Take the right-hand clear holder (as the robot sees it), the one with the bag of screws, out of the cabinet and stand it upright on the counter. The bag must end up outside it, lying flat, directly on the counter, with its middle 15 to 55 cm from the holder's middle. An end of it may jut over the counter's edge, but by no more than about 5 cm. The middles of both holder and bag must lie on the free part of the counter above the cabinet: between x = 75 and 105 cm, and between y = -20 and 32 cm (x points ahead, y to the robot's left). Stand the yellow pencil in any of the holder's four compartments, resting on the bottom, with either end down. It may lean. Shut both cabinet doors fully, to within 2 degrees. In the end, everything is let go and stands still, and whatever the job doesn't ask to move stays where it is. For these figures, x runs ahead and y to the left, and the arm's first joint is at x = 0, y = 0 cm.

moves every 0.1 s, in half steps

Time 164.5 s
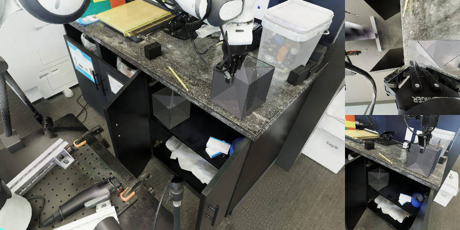C545 R550634421505600498575498567005e448536361

R507512510510498503527
R507512508510498503524
R502518506510498505515
R502518502508500505506
R504516502506500504500
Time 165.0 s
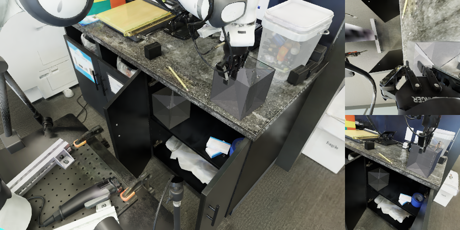C545 R550635422503600502574497567031e449536360

R504512504
R502506506
R500500506
R498498504
hold
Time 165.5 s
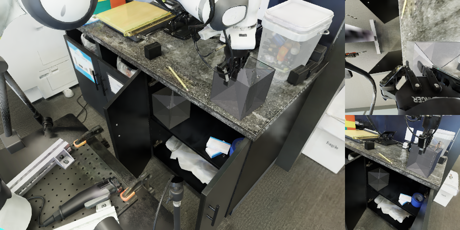C545 R550636423502600503574496567031e450537360

hold
R498462498
R498426496
R485408509498504500500
R465402516496508504500
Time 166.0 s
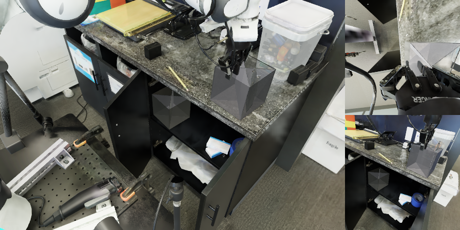C545 R551629425504600505574494567031e449536360

R444426534496516506500
R429456547496520506500
R422482554497522508500
R418500556497524508500
R418506554497524508500
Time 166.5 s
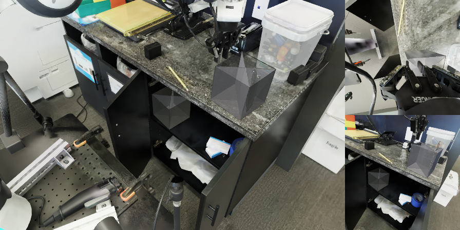C545 R541622437502600506580495560031e445533362

R421508550499524508500
R424528537499522508500
R430548529499522508500
R437562522498520506500
R441572520498518506506
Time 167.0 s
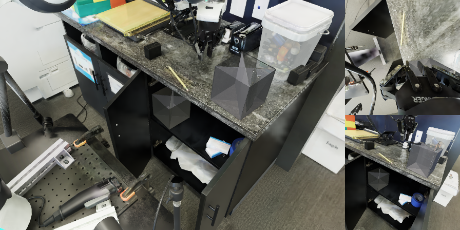C545 R529628447498600507586498551032e441534366

R443578520498516504506
R443580520500516504500
R443582522500516502500
R447578520500516502500
R451570515500514502500
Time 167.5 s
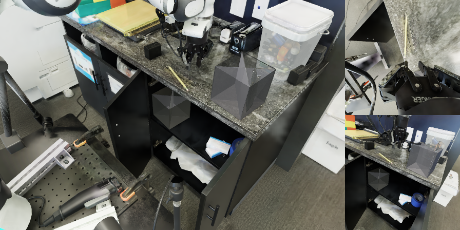C545 R520643453497600508589499546037e439537370

R461554511500512502500
R472546502498510500500
R482538497498508500500
R486534495498508500500
R488530495500506500500
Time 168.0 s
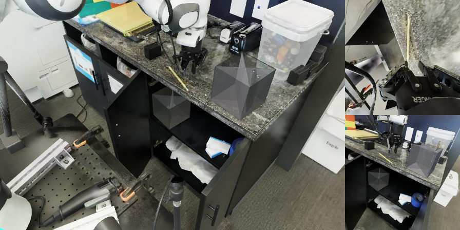C545 R517651454496600508590500543037e439540372

R488526495500506500500
R488522495
R488520495
R488520495
R488520495
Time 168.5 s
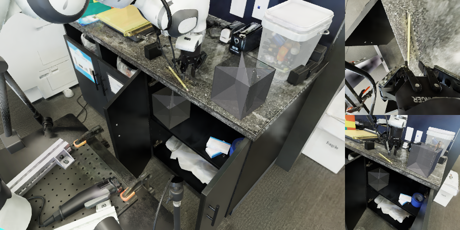C545 R516655455496600508590500543037e439542373

R490514495
R490510495
R490504495
R490502495
R490502495
R492502495
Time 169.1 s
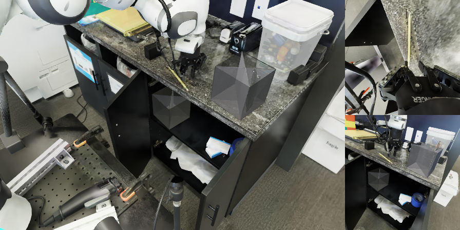C545 R516657455496600508591500542037e439543373

R492500495
R492500495
R494496494
R496494494
R498492494
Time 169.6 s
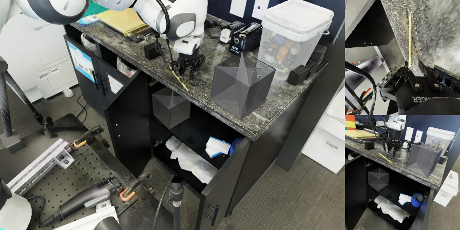C545 R515658455496600508591500541037e439542373

R500492496
R500494496
R500498498
hold
hold
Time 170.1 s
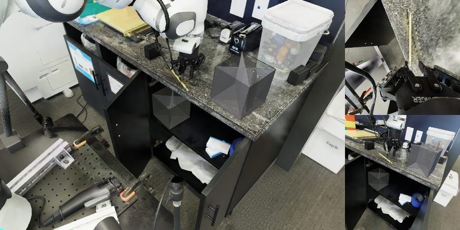C545 R515657454496600508591500541037e439541373

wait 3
R504506498
R504512498
R506514498
R506518498
R508522497500498500500
R510524499
R512526501500496498500
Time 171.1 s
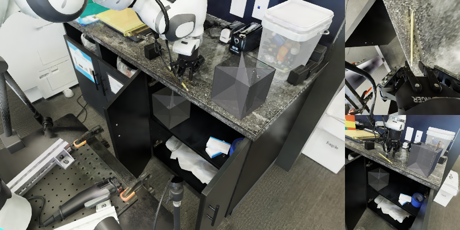C545 R514658453496600507591501540037e439542373

R514528501
R514526501
R514528503
R514528503
R514526503
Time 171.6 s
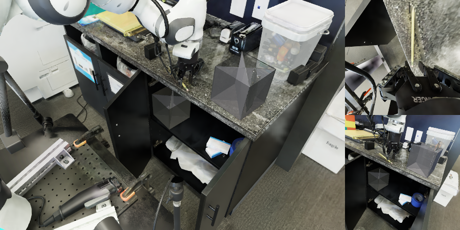C545 R514661453496600507592501540037e439543374

R512528505502494500500
R512528505502494500500
R513526507
R515526509
R515528509
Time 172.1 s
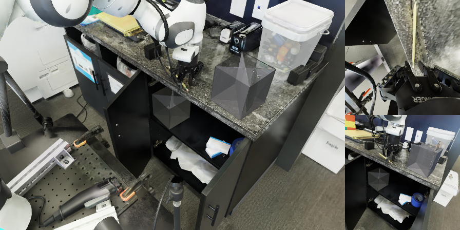C545 R514664452496600506591501541037e439544374

R515526511
R515528511
R515528513
R515526513
R515522515
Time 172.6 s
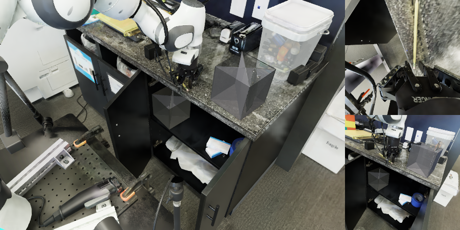C545 R514667451496600506591501541037e440545375

R500500500500500500500
hold
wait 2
R500500500500500500464
R500500500500500500464
R500500500500500500467
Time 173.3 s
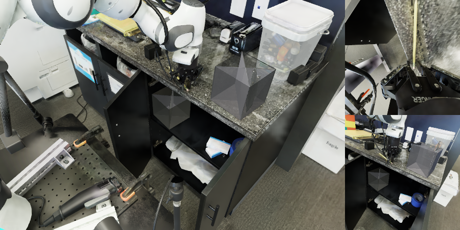C545 R514667451497600506591501541019e440545375

R498502498500500500477
R498504498500500500486
R498504498500500500493
R498504498500500500493
R498504498500500500493
R498504498
R498504498
R498504498
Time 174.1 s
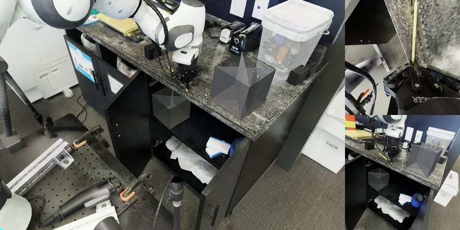C545 R514667451497600506591500541007e439545374

R498504498
R498456498
R500410498502498500494
R508368499498494496494
R514338499491490491494
R524330496481484481494
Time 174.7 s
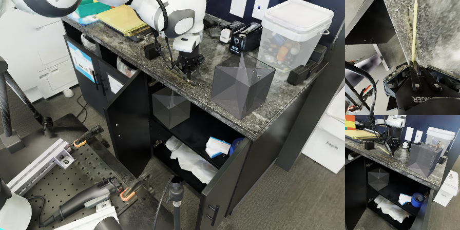C545 R516652452500600506590498543007e436538373

R534336496472480474494
R542348497468478468494
R550354502465478464494
R558358504463480460494
R562356504463480458494
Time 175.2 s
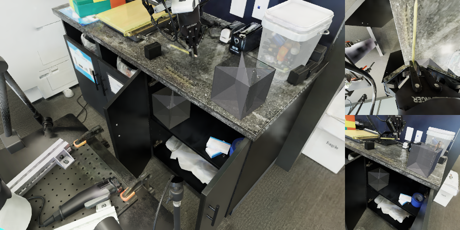C545 R521625452519598490582490557007e429532373

R565354505463480458494
R567352505463480458494
R570364503461480459494
R574376501461478459494
R582404494461478457494
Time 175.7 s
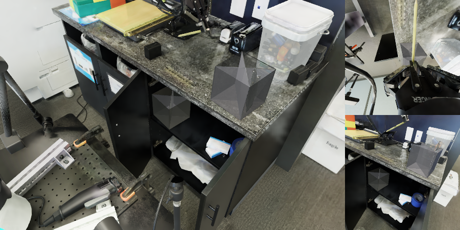C545 R530601451543587475571485569007e425532375

R585424488459476457494
R587440482459476457494
R587444484459476457494
R587446486461474457494
R585446484461472459494
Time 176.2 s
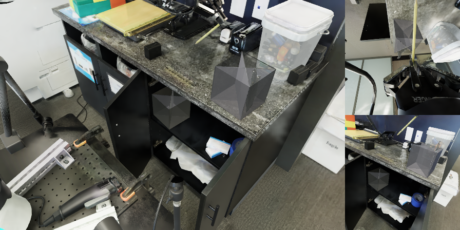C545 R544592446566567465558486581007e423535378

R583448482461472459494
R579446480461472459494
R573448483463474460494
R563452488467476464494
R552458494474480470494
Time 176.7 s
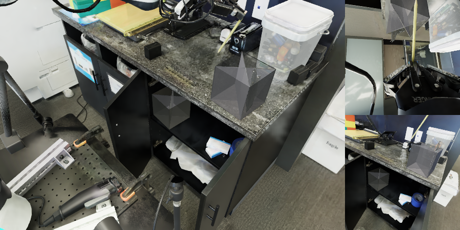C545 R557585441583543464543494590007e421535379

R534468502482486477494
R528470506486488479494
R525470510487488481494
R525470512487488481494
R525472510487490481494
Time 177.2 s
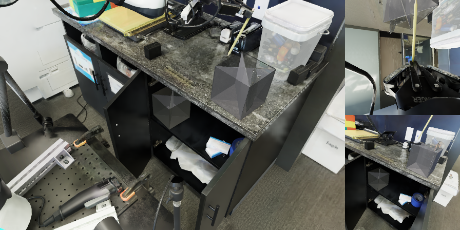C545 R561583438588534465538498593007e420535379

R525474512489490481494
R525474512489490483494
R525474514489488483494
R519476515491490485494
R513480517493492486494
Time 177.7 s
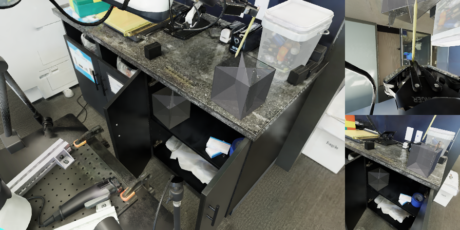C545 R564581437590527467535500594007e420535380

R509482519495494488494
R508482522495494490494
R508482524495494490494
R508482522495494490494
R507484520497494492494
